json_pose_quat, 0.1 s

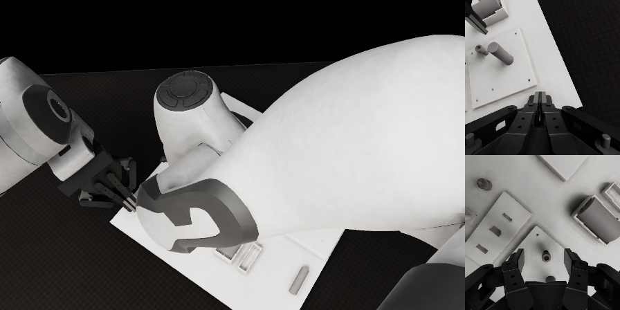R 474 51 52, 1 -2 -100, -99 -11 -1, 52. L 481 194 30, -28 -47 -84, -58 78 -24, 1. Camera 156 5 771, 50 -1 -87, -2 -100 0
{"right": {"position": [0.474, 0.051, 0.052], "rotation": [0.003, 0.743, -0.669, 0.008], "gripper": 0.052}, "left": {"position": [0.481, 0.194, 0.030], "rotation": [0.209, 0.271, -0.919, 0.194], "gripper": 0.001}}

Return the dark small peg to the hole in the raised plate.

{"right": {"position": [0.471, 0.056, 0.044], "rotation": [0.000, 0.738, -0.675, -0.001]}, "left": {"position": [0.483, 0.193, 0.019], "rotation": [0.207, 0.267, -0.921, 0.196], "gripper": 0.000}}
